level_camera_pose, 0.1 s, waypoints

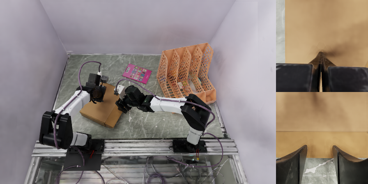R -73 853 426, -73 60 32, 41 1 91, 55. L -206 861 471, 12 86 49, 96 2 -27, 0. Camera 943, 3 85 52, 100 -4 0
R482713356427560532541501591055 L448715368512586549596502473000

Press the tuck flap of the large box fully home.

R482715357427560533542500591056 L448718367513587547596500473000
